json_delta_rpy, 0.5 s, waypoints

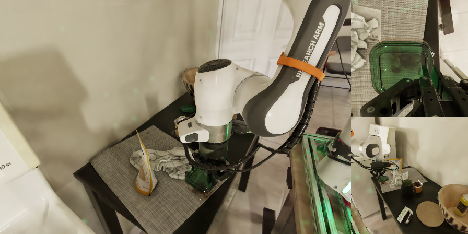R 361 192 74, -6 3 -100, -95 29 6, 12. Camera 282 573 542, 38 -76 -54, -91 -42 -4

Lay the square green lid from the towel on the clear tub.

{"arm": {"position": {"x": 0.5, "y": 3.2, "z": -6.9}, "rotation": {"roll": -0.5, "pitch": -0.3, "yaw": -1.0}, "grip": 0.00}}
